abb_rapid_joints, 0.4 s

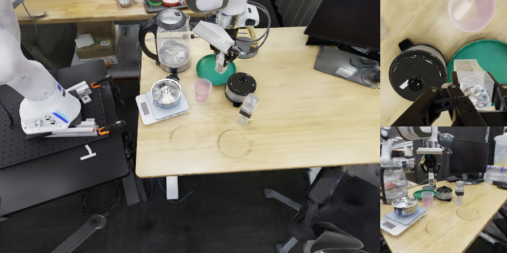R joints 0 27 -9 -104 7 131 -38, 644 -92 164, 0 0 -100, -42 91 0, 37. Camera 332 -597 760, 15 42 -89, 94 -34 0
MoveAbsJ [-0.1,26.9,-8.7,-103.6,6.7,130.8,-38.1], vmax, fine, tool0;
g_MoveTo 37.1;

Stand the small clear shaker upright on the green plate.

MoveAbsJ [3.7,35.7,-7.0,-93.5,6.7,129.4,-32.3], vmax, fine, tool0;
g_MoveTo 0.0;
